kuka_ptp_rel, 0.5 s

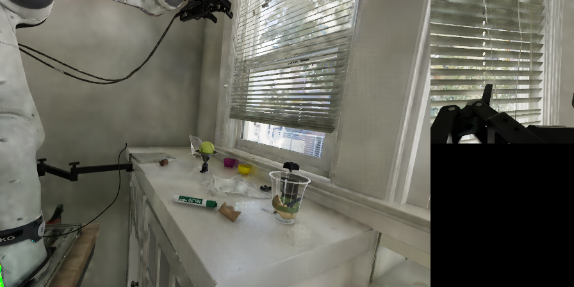R joints 13 -10 15 -88 6 155 -1, 583 332 652, 85 48 -23, -48 87 3, 88. Camera 305 -587 236, 30 95 -13, 95 -29 9

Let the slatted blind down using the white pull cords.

PTP_REL {A1 -0.14, A2 -0.11, A3 0.07, A4 -0.20, A5 0.21, A6 0.20, A7 0.19}
GRIP(88.2)
